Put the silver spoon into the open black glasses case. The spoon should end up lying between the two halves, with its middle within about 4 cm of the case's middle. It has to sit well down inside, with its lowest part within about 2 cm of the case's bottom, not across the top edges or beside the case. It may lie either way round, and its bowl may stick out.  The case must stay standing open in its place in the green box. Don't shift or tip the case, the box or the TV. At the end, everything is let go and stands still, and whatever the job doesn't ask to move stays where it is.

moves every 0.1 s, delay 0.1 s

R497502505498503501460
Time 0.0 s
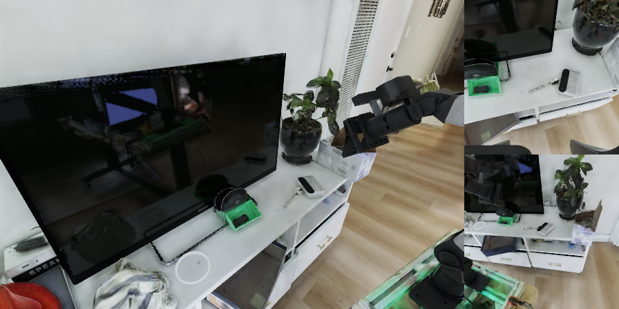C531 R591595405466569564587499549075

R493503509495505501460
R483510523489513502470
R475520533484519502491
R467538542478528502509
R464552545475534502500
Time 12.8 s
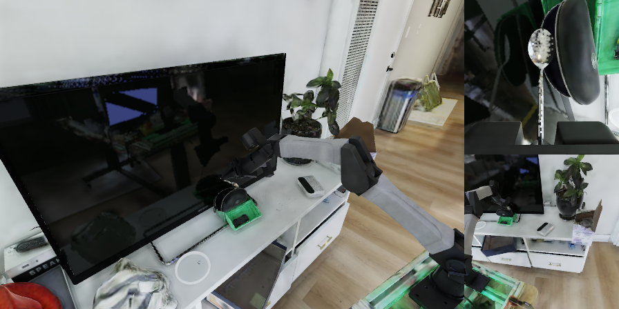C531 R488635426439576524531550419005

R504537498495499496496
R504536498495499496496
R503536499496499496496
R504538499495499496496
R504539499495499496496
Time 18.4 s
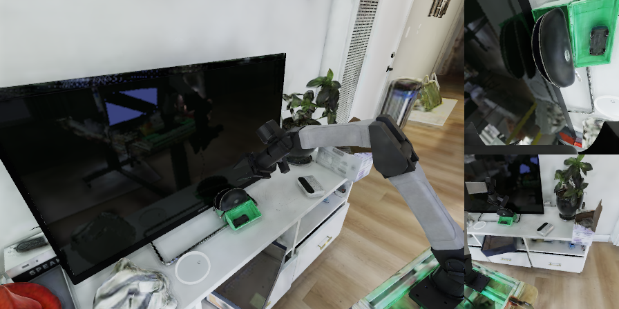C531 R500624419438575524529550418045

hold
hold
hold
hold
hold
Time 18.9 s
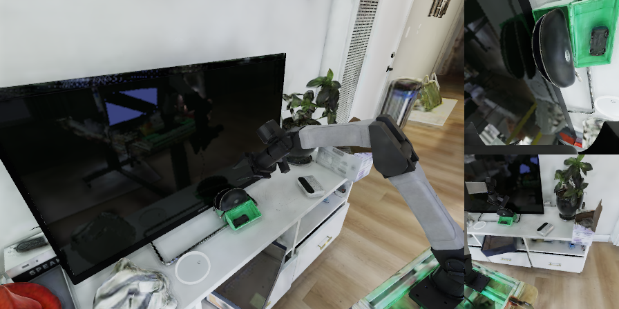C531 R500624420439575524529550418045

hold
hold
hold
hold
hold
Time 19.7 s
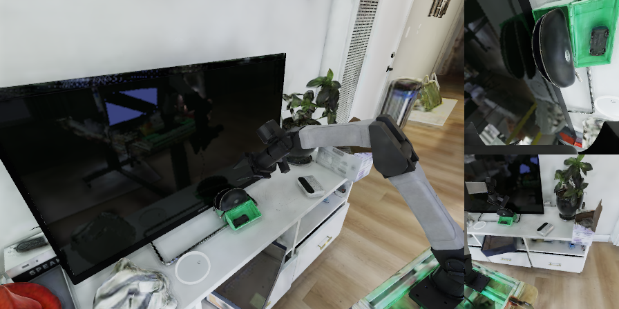C531 R500624420438575524529550418045

done
